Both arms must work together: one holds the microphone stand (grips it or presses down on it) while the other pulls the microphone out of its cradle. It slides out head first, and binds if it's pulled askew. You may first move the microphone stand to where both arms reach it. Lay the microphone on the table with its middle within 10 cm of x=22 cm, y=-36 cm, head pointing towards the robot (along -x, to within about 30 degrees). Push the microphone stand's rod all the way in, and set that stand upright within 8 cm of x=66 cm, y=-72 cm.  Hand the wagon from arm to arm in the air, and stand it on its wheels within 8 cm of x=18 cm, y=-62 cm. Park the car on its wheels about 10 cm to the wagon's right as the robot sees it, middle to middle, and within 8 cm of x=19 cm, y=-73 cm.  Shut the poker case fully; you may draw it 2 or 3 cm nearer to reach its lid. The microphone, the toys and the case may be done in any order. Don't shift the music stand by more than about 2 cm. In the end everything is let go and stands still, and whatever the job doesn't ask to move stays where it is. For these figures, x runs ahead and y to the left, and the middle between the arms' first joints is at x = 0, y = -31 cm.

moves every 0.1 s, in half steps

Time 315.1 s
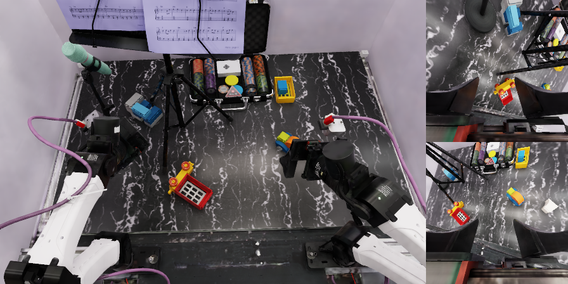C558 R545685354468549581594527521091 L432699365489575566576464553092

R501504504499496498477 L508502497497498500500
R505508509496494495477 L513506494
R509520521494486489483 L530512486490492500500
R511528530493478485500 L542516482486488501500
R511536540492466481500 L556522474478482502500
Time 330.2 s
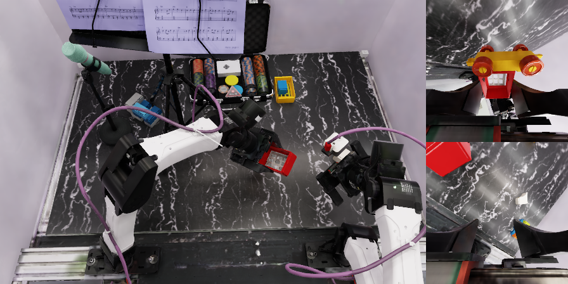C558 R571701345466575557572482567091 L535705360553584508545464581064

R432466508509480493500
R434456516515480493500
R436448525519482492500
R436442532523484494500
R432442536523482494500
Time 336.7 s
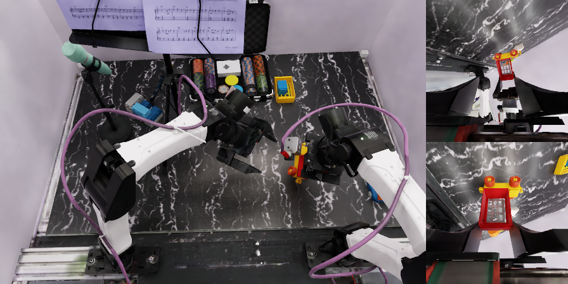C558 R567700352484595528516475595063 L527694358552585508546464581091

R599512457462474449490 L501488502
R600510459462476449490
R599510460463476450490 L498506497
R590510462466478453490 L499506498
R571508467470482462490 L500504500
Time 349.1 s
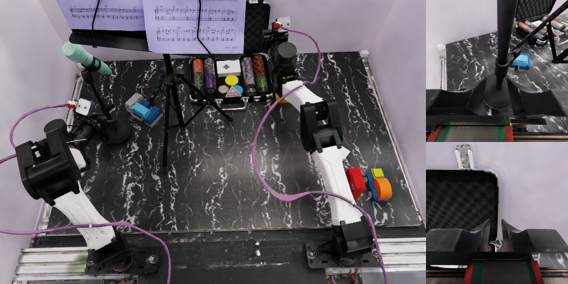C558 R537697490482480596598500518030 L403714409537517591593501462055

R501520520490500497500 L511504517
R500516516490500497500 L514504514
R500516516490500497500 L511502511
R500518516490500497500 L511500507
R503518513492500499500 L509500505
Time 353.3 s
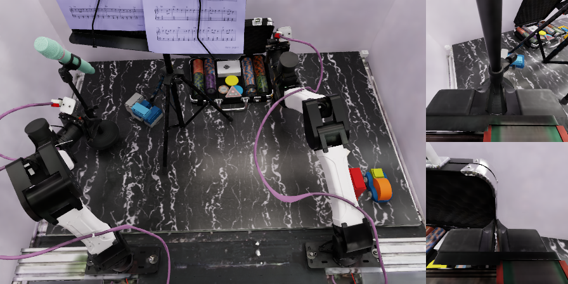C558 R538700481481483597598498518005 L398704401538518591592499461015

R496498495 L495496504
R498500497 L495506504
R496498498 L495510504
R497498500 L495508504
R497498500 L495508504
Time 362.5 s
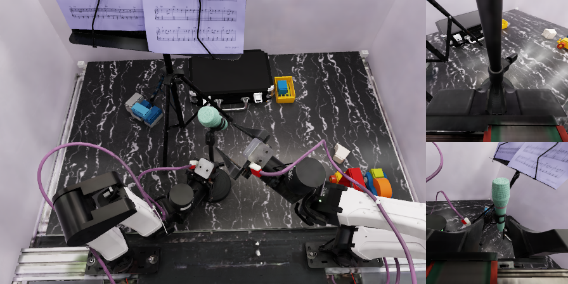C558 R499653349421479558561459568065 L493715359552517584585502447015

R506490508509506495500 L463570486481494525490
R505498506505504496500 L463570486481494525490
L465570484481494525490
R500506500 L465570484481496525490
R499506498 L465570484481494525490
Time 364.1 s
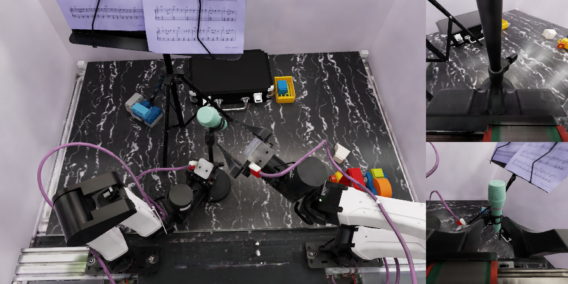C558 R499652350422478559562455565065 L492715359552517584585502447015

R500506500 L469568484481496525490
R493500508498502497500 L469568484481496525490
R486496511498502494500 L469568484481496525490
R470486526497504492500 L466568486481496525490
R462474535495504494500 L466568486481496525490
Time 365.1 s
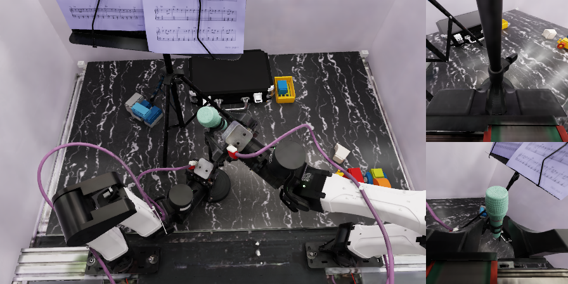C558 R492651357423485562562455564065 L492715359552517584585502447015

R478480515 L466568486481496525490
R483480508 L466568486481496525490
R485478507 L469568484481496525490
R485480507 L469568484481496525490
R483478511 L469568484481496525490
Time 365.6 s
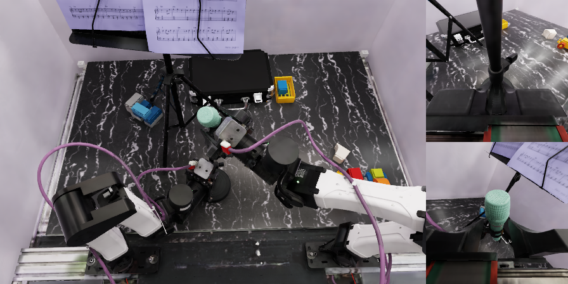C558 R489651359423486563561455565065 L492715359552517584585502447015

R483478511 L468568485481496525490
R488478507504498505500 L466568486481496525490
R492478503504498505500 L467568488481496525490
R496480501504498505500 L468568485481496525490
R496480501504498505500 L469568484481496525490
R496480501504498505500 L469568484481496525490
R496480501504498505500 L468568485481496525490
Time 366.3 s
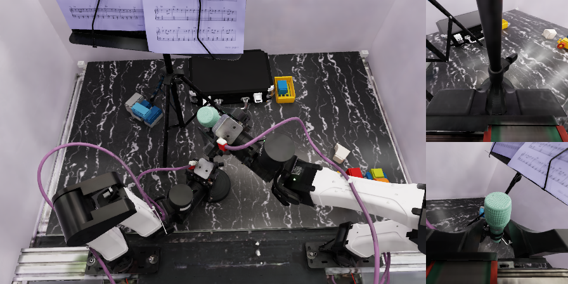C558 R488650360423486563561455565065 L492715359552517584585502447015

R496480501504498505500 L466568486481496525490
R497482500 L467568488481496525490
R499488498 L468568485481496525490
R500494500 L469568484481496525490
L469568484481496525490
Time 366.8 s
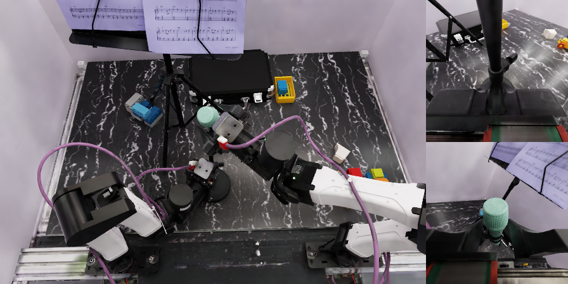C558 R487648360423483562562455565065 L492715359552517584585502447015

L468568485481496525490
L466568486481496525490
L466568486481496525490
R500502500500500500495 L468568485481496525490
R500502500500500500495 L469568484481496525490
R500502500500500500490 L469568484481496525490
R500502500499500498490 L468568485481496525490
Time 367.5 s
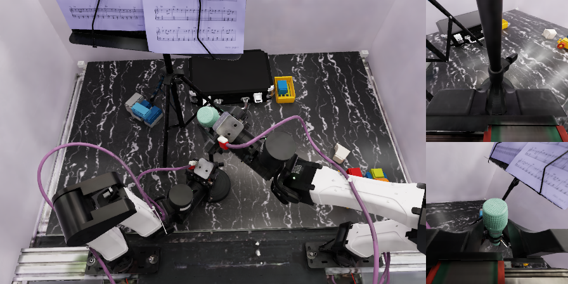C558 R487648360423483562562455565057 L492715359552517584585502447015

R500502500499500498490 L466568486481496525490
R500502500499500498490 L466568486481496525490
R500502500499500498490 L468568485481496525490
R500502500499500498490 L469568484481496525490
R500502500499500498490 L469568484481496525490
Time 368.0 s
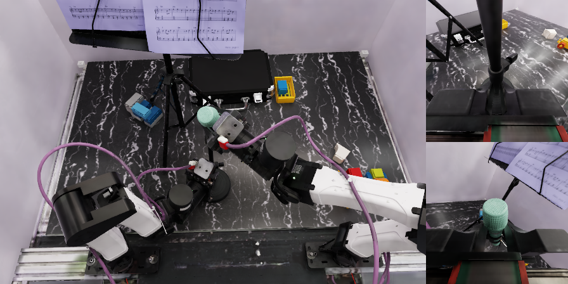C558 R487648360423483562562455565042 L492715359552517584585502447015

R500502500499500498490 L468568485481496525490
R500502500499500498495 L466568486481496525490
R500502500500500500495 L466568486481496525490
R500500497500500500495 L468568485481496525490
R499496496500500500505 L469568484481496525490
R499488493 L469568484481496525490
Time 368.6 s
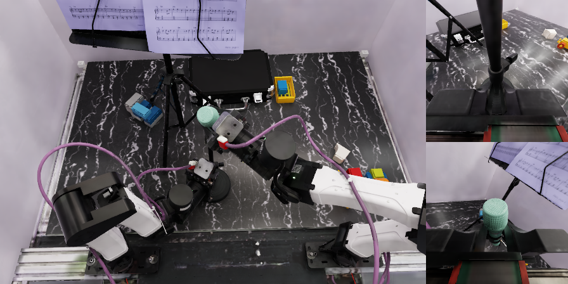C558 R487648360423484562561455565041 L492715359552517584585502447015

R497480490 L468568485481496525490
R498470484 L468568485481496525490
R498458481 L466568486481496525490
R496444472 L468568485481496525490
R495430468505500506500 L469568486481496525490
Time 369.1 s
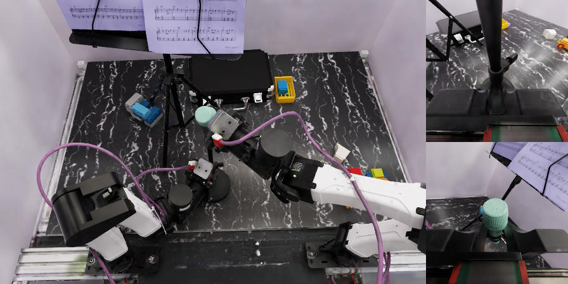C558 R487648360424490564560454565041 L492715359552517584585502447015

R493412459506498511500 L470568485481496525490
R494396454508496514500 L470568485483496526490
R493384449510496515500 L473568485483498526490
R498402453506500508500 L475568484483500526490
R501416459505502503500 L473568485483500526490
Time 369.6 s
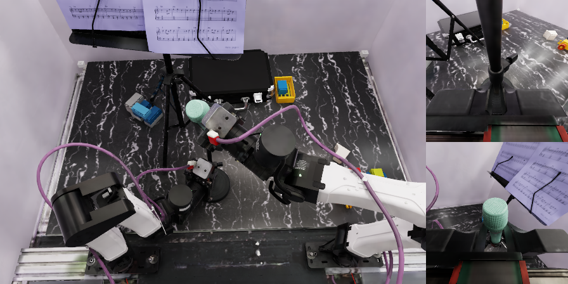C558 R483633353422485561561456566041 L492715359551517584586501448015

R500424462 L473568485483500526490
R500432464503506498500 L475568484483500526490
R497438467502506496500 L475568484483500526490
R495452471502506493500 L475568484483500526490
R494464477501506492500 L475568484483500526490
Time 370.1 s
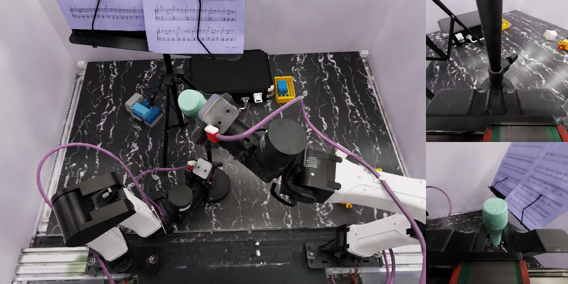C558 R482615345422481560562458566041 L492715359551517584586501448015

R495482484500506490500 L475568484483500526490
R496488488501506492500 L475568484483500526490
R499500493501506492500 L475568484483500526490
R499506496502504493500 L475568484483500526490
R500506497503504495500 L475568484483500526490
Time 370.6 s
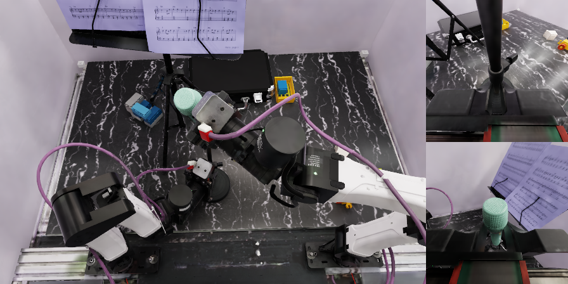C558 R481613343423483562562456565041 L492715359551517584586501448015

L475568484483500526490
L475568484483500526490
R499500496 L475568484483500526490
R499500496 L475568484483500526490
L475568484483500526490
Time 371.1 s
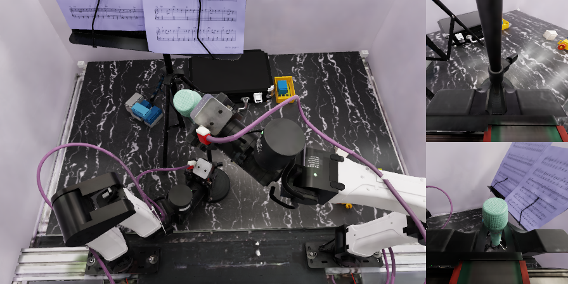C558 R482613343423484562562455564041 L492715359551517584586501448015

L475568484483500526490
L475568484483500526490
L475568484483500526490
L475568484483500526490
R503498495498498501490 L484540492491500515540
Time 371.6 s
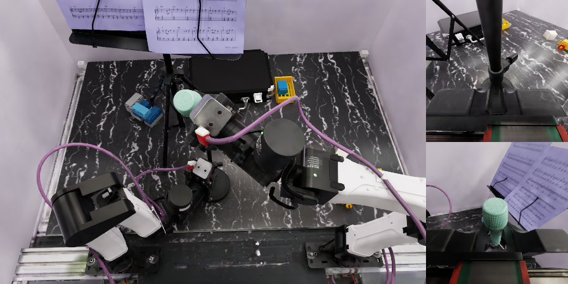C558 R482613343424484562562454564041 L492715359551518584586501448017

R508498491 L494512499498498501540
R510498490 L497500502502498499540
R526500482 L514466512509498488513
R541500475499498498490 L518458514512500486509
R556514471501496492490 L520458512512500486500
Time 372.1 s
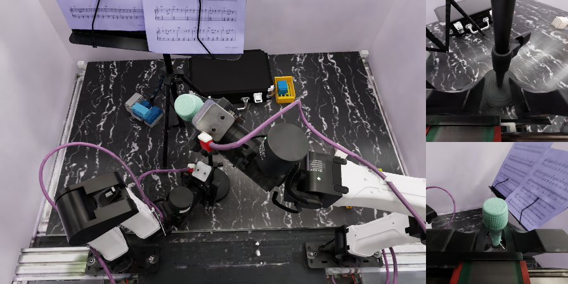C558 R483613339423483561561455565040 L488721358548524584586503450064

R562530472502492483490 L521458514512500486500
R555562482502488470490 L520460512510502487500
R541590491503482459490 L518462514510502487500
R528612493505476448490 L519464511510502490500
R520626497505472442490 L517468509508502491500
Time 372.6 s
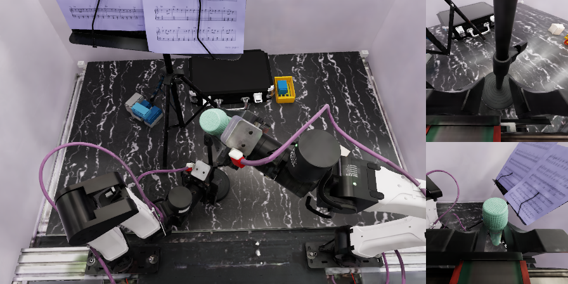C558 R493620337417493555549446568040 L489718358549520585587501450064

R520626497505470442490 L515476509506502495500
R521626491504468443490 L509484505
R524624489502466445490 L502488496
R526622487503466446490 L494488489
R527624489503466446490 L487480477
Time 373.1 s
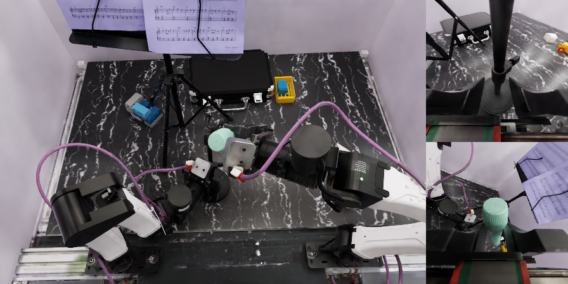C558 R497636338411515544524433571040 L491714360550516585586500450064

R528624488503466446490 L476480466
R527622489502464448490 L468480454490498510500
R528620488503464449490 L459486448484496518500
R530620489502464450490 L457492455471492528500
R530622486502464450490 L461496464460490534500
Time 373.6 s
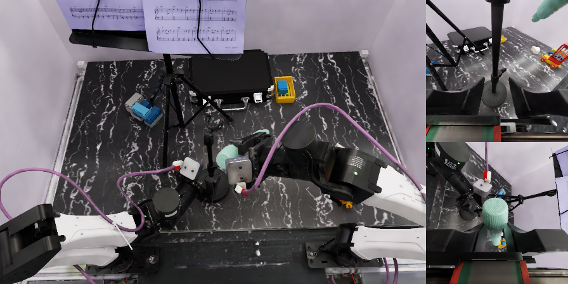C558 R502656339414541529489428569040 L489695353552509585586494449064

R531622488502464450490 L471494477451488541500
R530624489500464449490 L473502478443488547500
R531626491500464449490 L469512476438488551500
R533626490499464450490 L466510473438488551500
R537624489499464450490 L464508470439488548500
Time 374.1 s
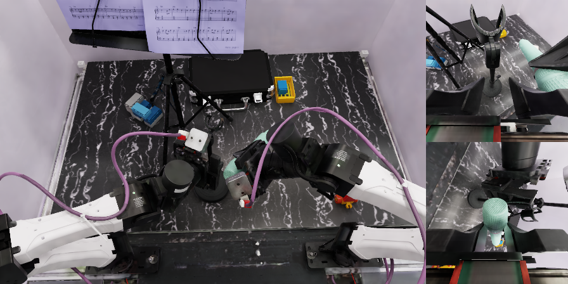C558 R506672340423561518461432562040 L490680352546531583588492454064

R538622487499464450490 L462502471439488548500
R541620488500466449490 L461496470439486546500
R544622488499466447490 L461490470439486543500
R548620487499466447490 L462490469443488540500
R552618492499468447490 L459492471444488539500
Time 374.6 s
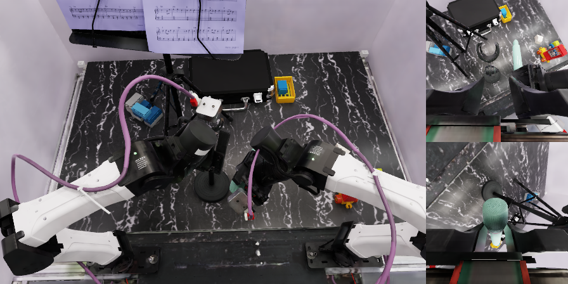C558 R510692341442581506431446548040 L491665351534560572592494461064

R555618492502468448490 L461502480450490537500
R559616494503468446490 L467510488455490533500
R562616494503470446490 L472526500464494529500
R562614494503470446490 L480532511473496524500
R561612493502472448490 L484534515479498519500
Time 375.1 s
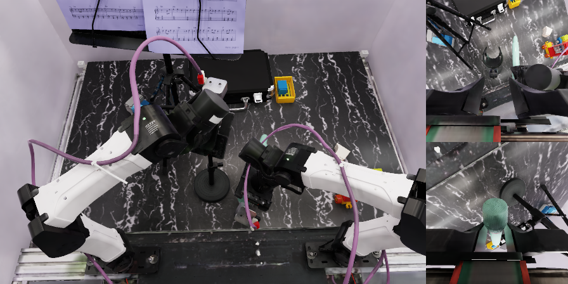C558 R515709342462593503413463533040 L490661353525573563594496466064

R558604493503474452490 L489528519484498515500
R547578491501480463490 L490524510488500514500
R538566490500486474490 L491522505490502513500
R533556490499490480490 L489522499491502512500
R531556488496492482490 L489522499491500512500
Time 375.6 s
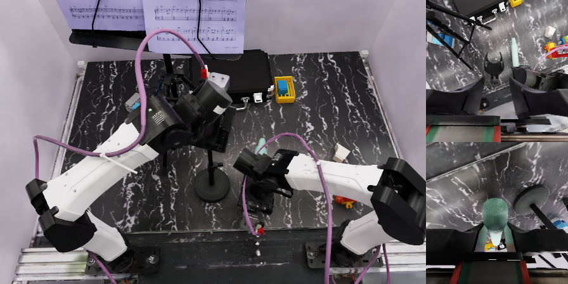C558 R520723344479598503404479521040 L491662357524576561594497467064

R532554485495494481490 L488522501490500510500
R532546485495496484490 L490522500490500510500
R530540484494498487490 L489522499490500510500
R530538484494500489490 L489520496493500511500
R529538482493500488490 L491520495493500511500
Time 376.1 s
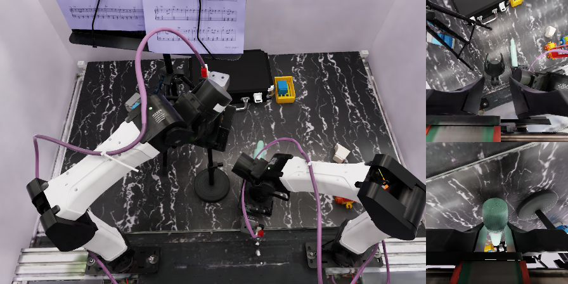C558 R520728344482598504404481519040 L491662357524576561594497467064

R529536482493500488490 L489520496493500511500
R531534481493500488490 L489520496493500511500
R532532480491500489490 L491514495493500508500
R532528480491500489490 L492508496497498505500
R532524480491500489490 L495502497
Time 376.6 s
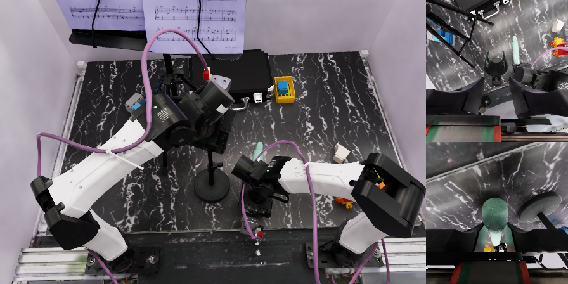C558 R520730344481598504404481518040 L490665357520579558594501467064

R532522480490500487490
R534520478490500487490
R534520478490500487490
R534518478490502487490 L501496502
R531516481491502489490
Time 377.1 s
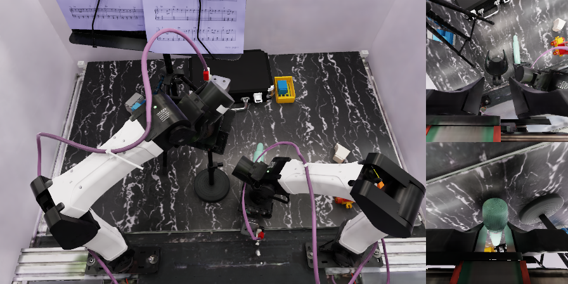C558 R521732344483598503403482518040 L489665357520579558594501467064

R523512484493502491490
R517508489495500494490
R509504493496500495490
R506502495
hold
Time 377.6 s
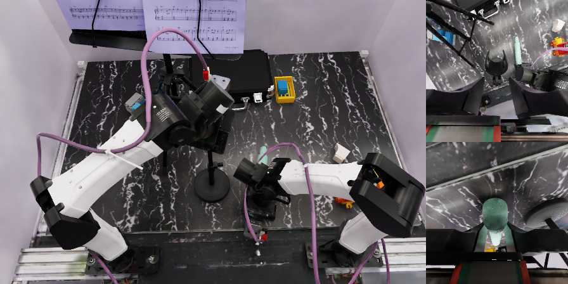C558 R523733342486599501403486519040 L489665357520579558594501467064

hold
hold
hold
R497500500498500501516 L501500502500500500460
R497500500498500501516 L501500502500500500460
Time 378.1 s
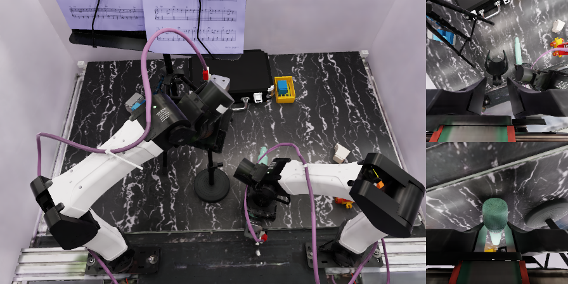C558 R524733342487599501403487519041 L489665357520579558594501467053

R497500500498500501514 L500500500500502500460
R497500500 L500500500500502500472
R498498501 L500502500500502500472
R497498502 L500502500500500500472
hold
R498490501 L498508497497502502490
R498482501 L495514494494502505490
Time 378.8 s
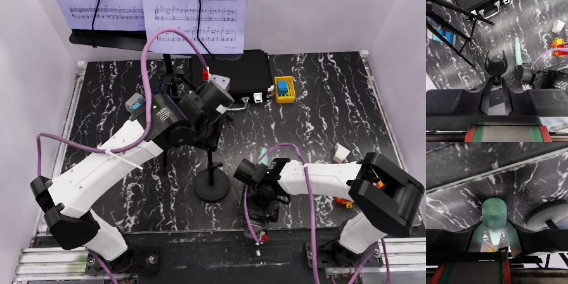C558 R524733341487599500403487519055 L489665357520579558594501467028

R501462502 L490532487487502510490
R501444504 L484548480482502516490
R496424511504502512500 L479572473478504520490
R493412513504504518500 L475594469471504525490
R489418519503510526500 L473616465467504526490
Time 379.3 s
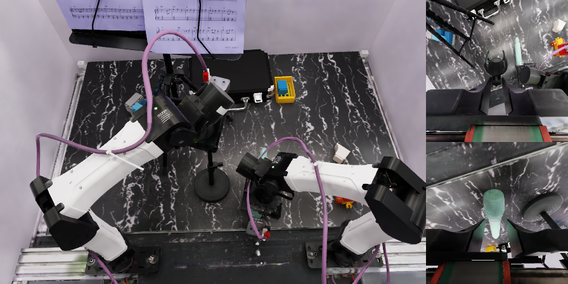C558 R524725342484599500403484520055 L490667357520579558594501467028

R483426521500512533500 L470630465465504527490
R477442523497514541500 L469640464463502527490
R470448526494516548500 L467644462458502528490
R461454525491518550500 L467644462457502529490
R456464522488518553500 L465646459457502529490
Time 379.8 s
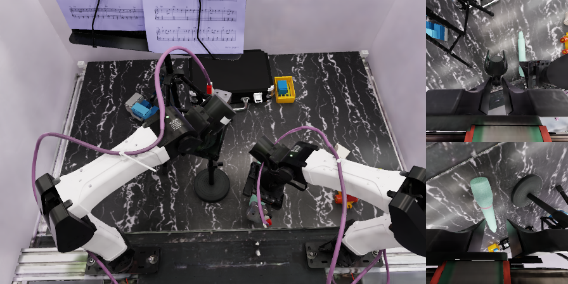C558 R523717346466594499410468529055 L490678357518582555594501467029

R457476516481522550500 L462646456454502532490
R457482513477526549500 L459648451452502533490
R456480512474528548500 L456638451452502533490
R454480513472528548500 L452626449455502530490
R456482512470528549500 L452608449460502529490
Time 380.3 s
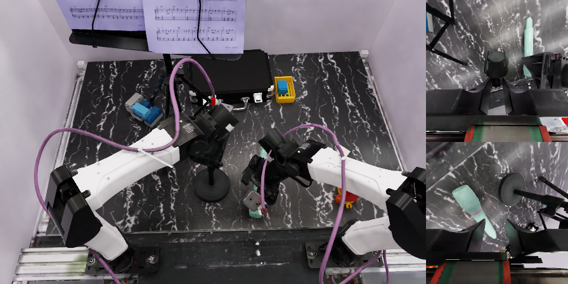C558 R517716348442581494427452548055 L489693356514588545594502467029

R457484513467528549500 L451594447462502530490
R456488512466528547500 L451582447464502529490
R454486513466528547500 L451582447464502529490
R456482515467528549500 L457570455469502525490
R455478518467528549500 L462560461473502521490
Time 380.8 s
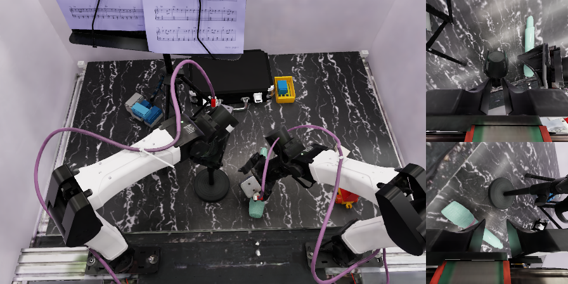C558 R512717349424565491449450569055 L489694356514588545595502467028

R458476518470526546500 L473544473481502515490
R461474518474522544500 L481532482486502508490
R464472516479520537500 L486522488491502505490
R471472515486514531500 L486522488491502505490
R474472515484512531500 L492514493494502502490
